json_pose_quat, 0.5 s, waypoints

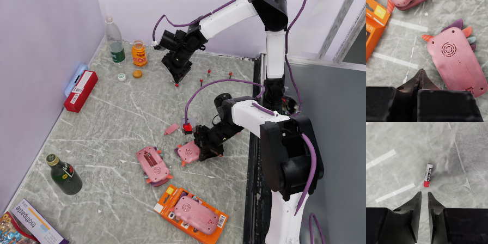R 382 -318 47, 39 -18 -90, -43 -90 0, 12. L 235 19 52, 62 27 -74, 24 -96 -15, 0. Camera 216 461 850, 10 -58 -81, -98 -19 1
{"right": {"position": [0.382, -0.318, 0.047], "rotation": [0.047, 0.952, -0.214, 0.215], "gripper": 0.012}, "left": {"position": [0.235, 0.019, 0.052], "rotation": [0.113, -0.928, -0.088, -0.343], "gripper": 0.000}}

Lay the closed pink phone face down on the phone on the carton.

{"right": {"position": [0.379, -0.319, 0.044], "rotation": [0.051, 0.952, -0.216, 0.212], "gripper": 0.011}, "left": {"position": [0.249, -0.024, 0.070], "rotation": [0.104, -0.904, -0.329, -0.252]}}
